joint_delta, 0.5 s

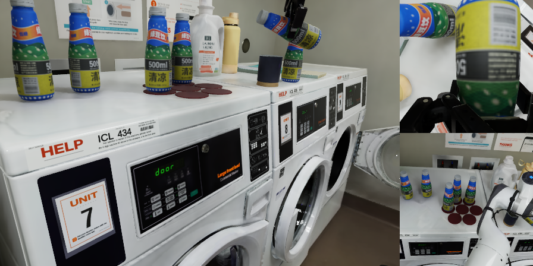R joints -20 21 -21 -64 3 110 -80, 599 -457 180, 28 -33 -90, -59 68 -43, 64. Camera 202 432 145, 61 -72 -33, -75 -66 5

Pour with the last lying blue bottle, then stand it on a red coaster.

R523383534342614537560460
